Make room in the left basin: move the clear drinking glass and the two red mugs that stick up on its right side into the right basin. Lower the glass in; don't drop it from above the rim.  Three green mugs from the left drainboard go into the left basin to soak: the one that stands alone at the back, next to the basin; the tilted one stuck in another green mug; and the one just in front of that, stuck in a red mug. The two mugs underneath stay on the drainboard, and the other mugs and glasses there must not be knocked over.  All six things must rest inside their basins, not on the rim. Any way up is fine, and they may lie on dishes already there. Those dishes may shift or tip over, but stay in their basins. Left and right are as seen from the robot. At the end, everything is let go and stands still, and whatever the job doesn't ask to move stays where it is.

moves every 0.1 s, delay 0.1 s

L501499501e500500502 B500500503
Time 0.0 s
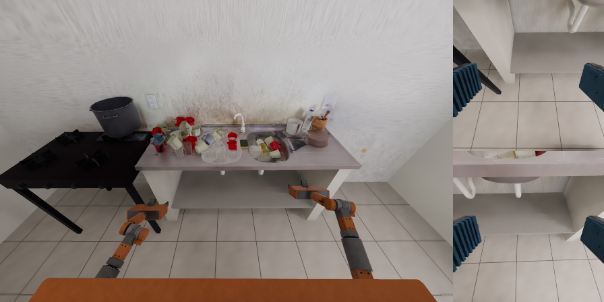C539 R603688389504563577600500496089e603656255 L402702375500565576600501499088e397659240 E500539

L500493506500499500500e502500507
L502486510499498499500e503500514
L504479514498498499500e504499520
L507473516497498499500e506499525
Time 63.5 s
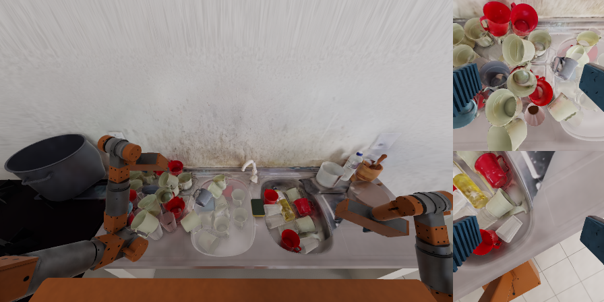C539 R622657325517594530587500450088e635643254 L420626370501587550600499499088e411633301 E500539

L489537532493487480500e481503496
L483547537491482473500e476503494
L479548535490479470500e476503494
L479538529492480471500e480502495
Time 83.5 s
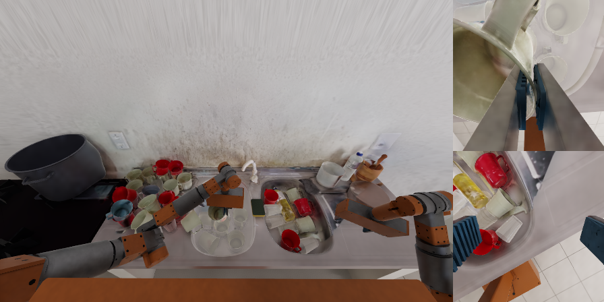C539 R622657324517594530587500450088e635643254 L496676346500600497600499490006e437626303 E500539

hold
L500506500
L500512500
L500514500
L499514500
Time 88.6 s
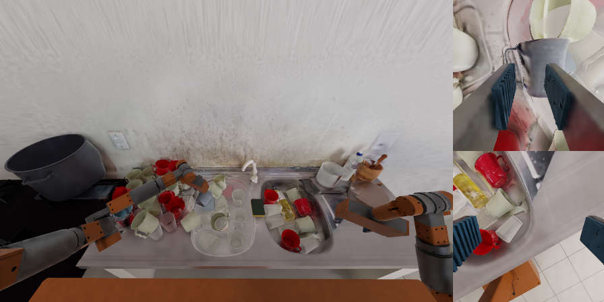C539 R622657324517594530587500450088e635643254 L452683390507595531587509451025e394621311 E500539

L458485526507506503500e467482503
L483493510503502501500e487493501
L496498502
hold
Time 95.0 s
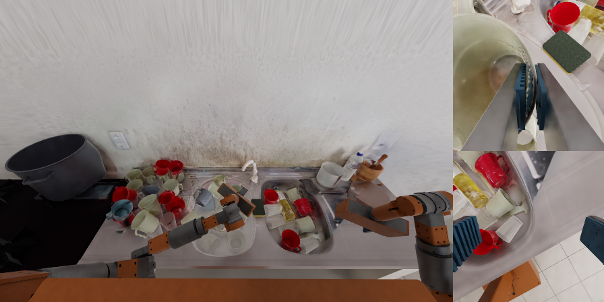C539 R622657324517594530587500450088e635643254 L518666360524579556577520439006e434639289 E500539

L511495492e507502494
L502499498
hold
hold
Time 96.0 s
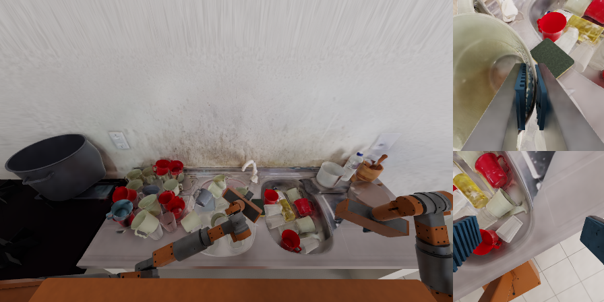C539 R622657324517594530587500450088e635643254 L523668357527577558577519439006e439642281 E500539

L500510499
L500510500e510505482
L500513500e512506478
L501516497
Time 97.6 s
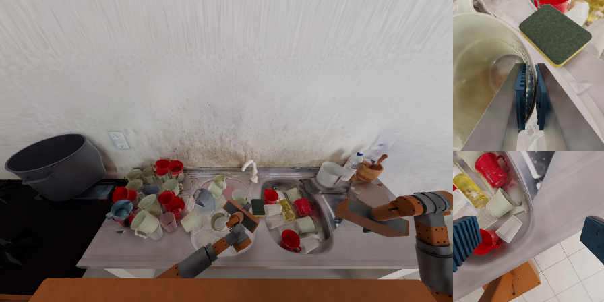C539 R622657324517594530587500450088e635643254 L523690357527577557578518439006e444647265 E500539

L499514500
L499514500
L500514500
L500514500
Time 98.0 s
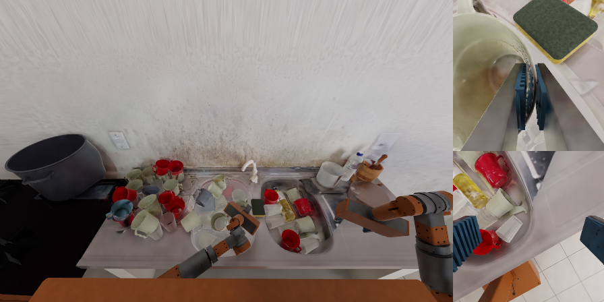C539 R622657324517594530587500450088e635643254 L524695357528577557577517439006e443647264 E500539

L499514500
L499514500
L499511500
L500508500
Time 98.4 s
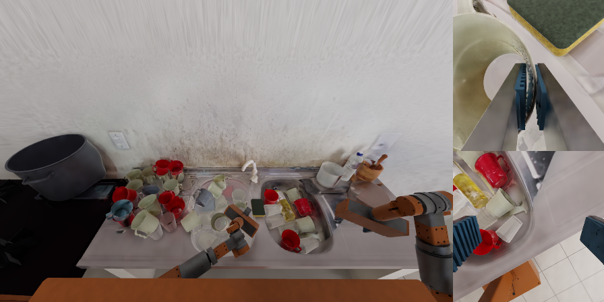C539 R622657324517594530587500450088e635643254 L524701357528577557577518439006e443647264 E500539

L500504500500500500515
L500501500500500500515
L500500500500500500510
hold
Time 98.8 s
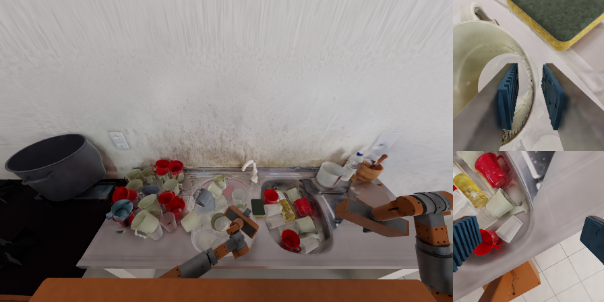C539 R622657324517594530587500450088e635643254 L524702357527577557577518439020e442648264 E500539

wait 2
L498495496
L497491493
L497490492e501503488
L497489493e502503488
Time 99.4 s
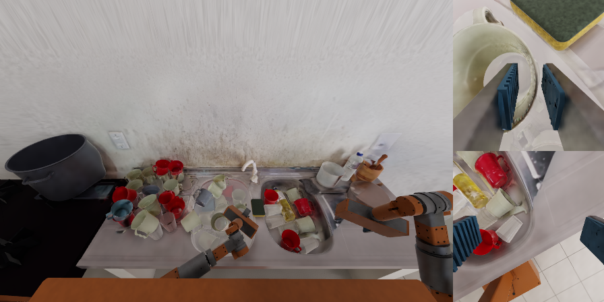C539 R622657324517594530587500450088e635643254 L522700355527577557578518439020e442648262 E500539

L496489493
L497488494
L497488494
L498487496500500499540
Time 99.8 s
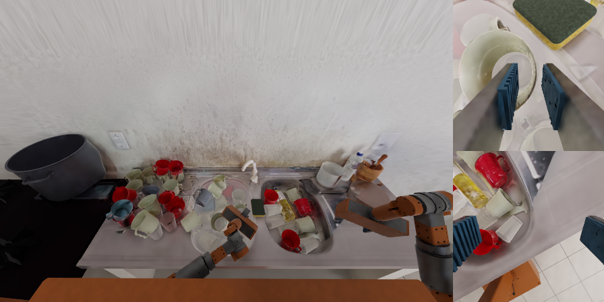C539 R622657324517594530587500450088e635643254 L521695353527577557578517440020e442649259 E500539

L498487498500500500540
L498487498500500500540
L498486498500500500540
L497486499500500500533e505499495
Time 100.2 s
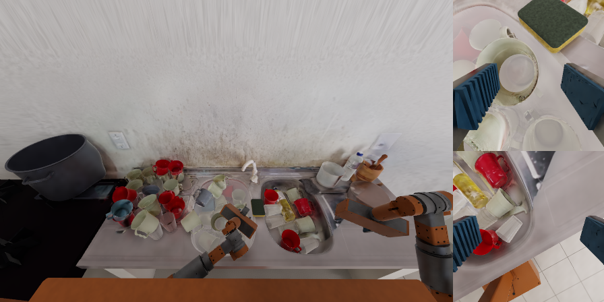C539 R622657324517594530587500450088e635643254 L519689351527577557578517440061e442649258 E500539

L498486499500500500520e505499495
L499487499500500499508
L499486500
L498486499
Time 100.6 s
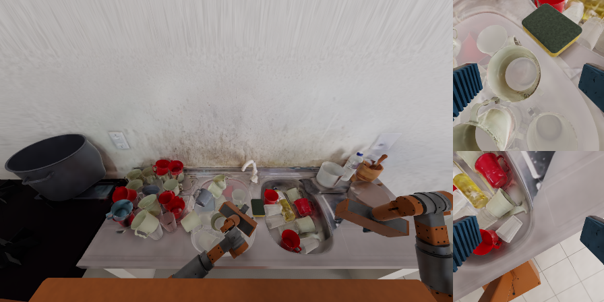C539 R622657324517594530587500450088e635643254 L518684351527577557578517440087e443649257 E500539

L498486499
L498488500
L499488500
L499487500
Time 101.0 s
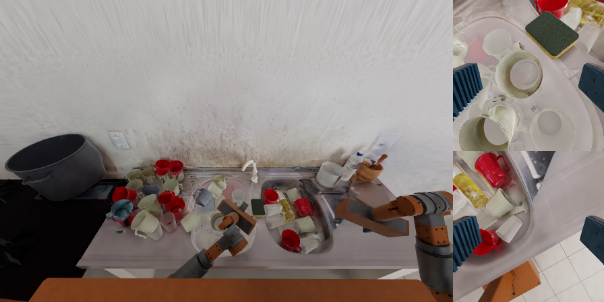C539 R622657324517594530587500450088e635643254 L517679350527577557578517440087e444649257 E500539

L498485500
L498485500
L499488500
L500494500
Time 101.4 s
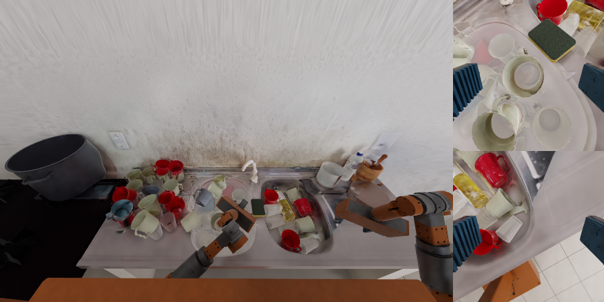C539 R622657324517594530587500450088e635643254 L516673350527577557578517440087e445648258 E500539

hold
hold
hold
hold
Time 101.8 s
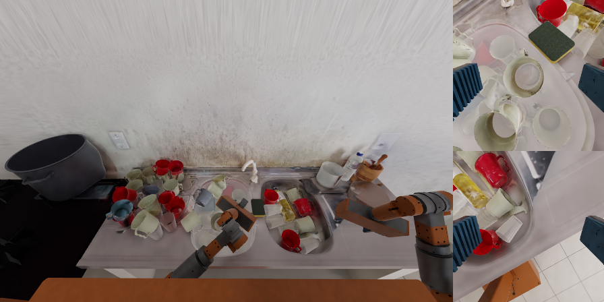C539 R622657324517594530587500450088e635643254 L517672350528577557578517440087e445648258 E500539

hold
hold
hold
hold
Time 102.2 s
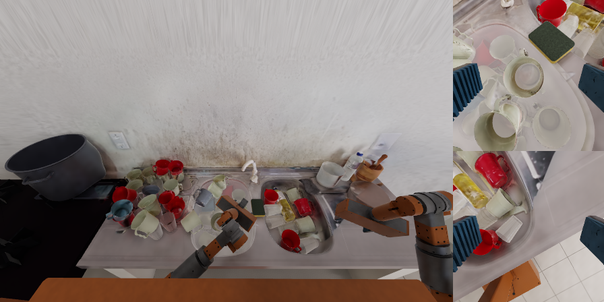C539 R622657324517594530587500450088e635643254 L517672350528577557578517440087e445648258 E500539

hold
hold
hold
hold
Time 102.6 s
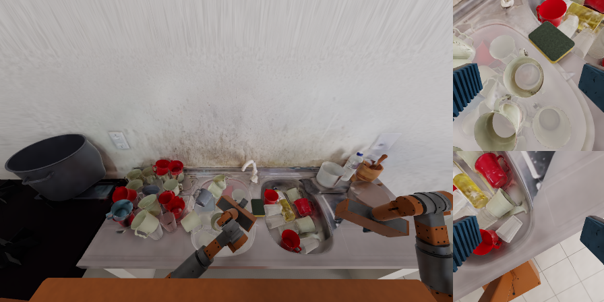C539 R622657324517594530587500450088e635643254 L517672350528577557578517440087e445648258 E500539

hold
hold
hold
hold
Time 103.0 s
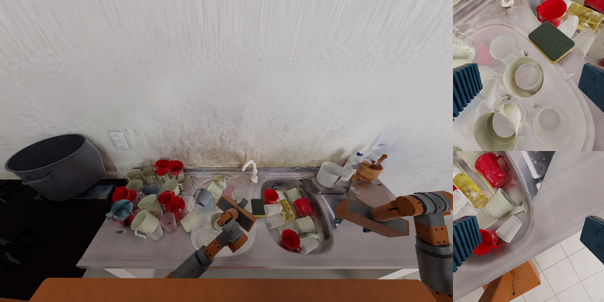C539 R622657324517594530587500450088e635643254 L517672350528577557578517440087e445648258 E500539

done
